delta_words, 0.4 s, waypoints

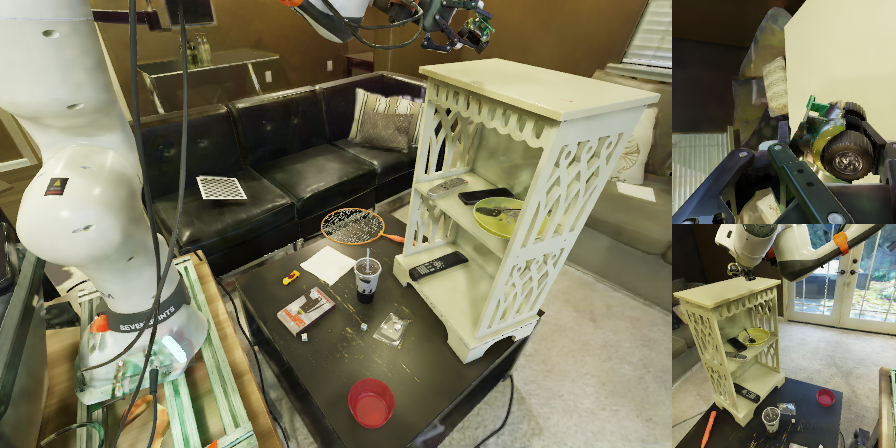R 288 77 769, 91 37 -16, -39 91 -11, 49. Camera 912, -1 59 81, 100 2 0

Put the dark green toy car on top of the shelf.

R right 91 down 11 away 42 cw 1 tipright 1 close 38
